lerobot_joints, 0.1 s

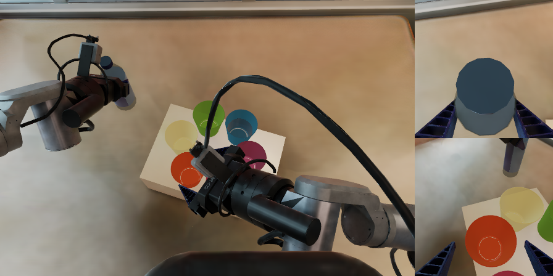R joints -42 -50 48 -144 -33 65 -56, 322 29 241, 46 66 -59, 82 -57 0, 88. L joints -82 67 -96 -88 35 26 12, 598 247 175, 75 -14 -64, -18 -98 0, 64. Camera 147 3 850, 38 -1 -93, -2 -100 0
{"right_j1.pos": -42.3, "right_j2.pos": -50.0, "right_j3.pos": 48.2, "right_j4.pos": -143.7, "right_j5.pos": -33.4, "right_j6.pos": 65.3, "right_j7.pos": -55.6, "right_grip.pos": 85, "left_j1.pos": -81.9, "left_j2.pos": 67.2, "left_j3.pos": -96.2, "left_j4.pos": -87.9, "left_j5.pos": 34.7, "left_j6.pos": 26.0, "left_j7.pos": 11.6, "left_grip.pos": 62}

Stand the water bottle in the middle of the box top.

{"right_j1.pos": -42.2, "right_j2.pos": -50.3, "right_j3.pos": 48.1, "right_j4.pos": -143.9, "right_j5.pos": -33.3, "right_j6.pos": 65.3, "right_j7.pos": -55.6, "right_grip.pos": 86, "left_j1.pos": -82.0, "left_j2.pos": 67.3, "left_j3.pos": -96.2, "left_j4.pos": -87.9, "left_j5.pos": 34.6, "left_j6.pos": 26.1, "left_j7.pos": 11.7, "left_grip.pos": 22}
